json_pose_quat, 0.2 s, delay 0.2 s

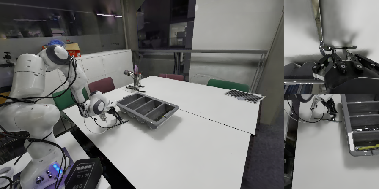R 521 111 14, 47 -10 -88, 18 98 -1, 35. Camera 51 -684 650, 63 65 -42, 69 -72 -7
{"arm": {"position": [0.521, 0.111, 0.014], "rotation": [0.246, 0.087, 0.965, -0.028], "gripper": 0.035}}

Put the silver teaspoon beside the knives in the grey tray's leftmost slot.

{"arm": {"position": [0.501, 0.114, 0.009], "rotation": [0.240, 0.091, 0.966, -0.030]}}
